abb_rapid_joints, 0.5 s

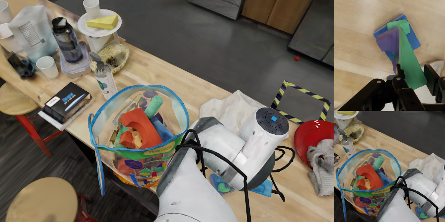R joints -16 -13 3 -137 6 127 -23, 465 -92 155, 5 4 -100, -12 99 4, 32. Camera 147 -10 882, 50 22 -83, 41 -91 0
MoveAbsJ [-16.0,-13.0,3.3,-137.3,5.9,127.1,-23.3], vmax, fine, tool0;
g_MoveTo 32.3;

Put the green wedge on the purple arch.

MoveAbsJ [-16.4,-12.2,3.8,-139.2,5.6,130.3,-23.1], vmax, fine, tool0;
g_MoveTo 0.4;
